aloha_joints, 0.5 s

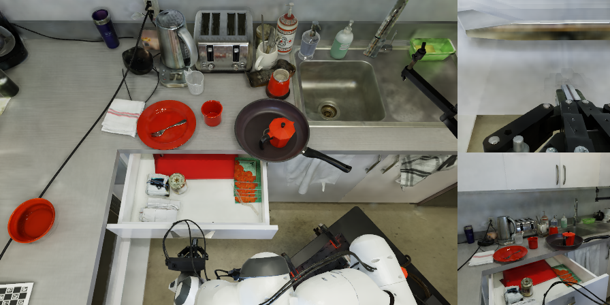R joints 65 58 -11 -104 -71 122 -23, 471 327 26, 71 -54 -46, -61 -80 0, 1. Camera 205 344 1286, 37 -27 -89, -59 -81 0
[1.141, 1.008, -0.200, -1.814, -1.235, 2.122, -0.394, 0.01]

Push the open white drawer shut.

[1.103, 1.017, -0.233, -1.809, -1.276, 2.171, -0.401, 0.01]
